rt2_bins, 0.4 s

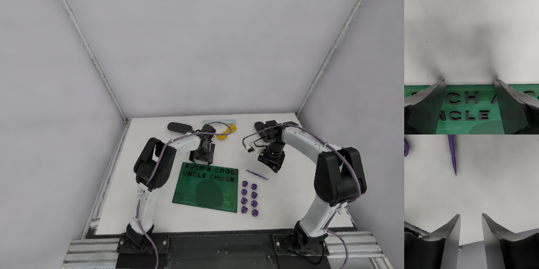R 299 -268 90, -1 -2 -100, 88 -48 0, 30. L 380 77 16, 32 -5 -95, -15 -99 0, 69. Camera -115 52 825, 64 3 -76, 1 -100 -3

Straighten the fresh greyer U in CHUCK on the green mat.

0 128 128 128 128 128 128 172 130 128 129 128 128 128 59
